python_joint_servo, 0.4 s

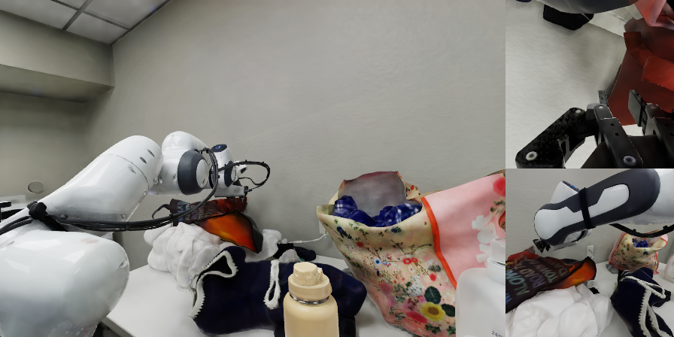R joints 23 55 3 -52 -5 150 -2, 858 392 260, 62 28 -73, -45 90 -3, 30. Camera -74 -425 437, 79 61 -2, 61 -79 -6
arm.servo_j([0.398, 0.964, 0.054, -0.910, -0.083, 2.620, -0.032])
arm.gripper.move(0.030)

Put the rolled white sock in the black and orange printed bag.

arm.servo_j([0.154, 0.694, 0.253, -1.219, -0.029, 2.507, -0.625])
arm.gripper.move(0.044)
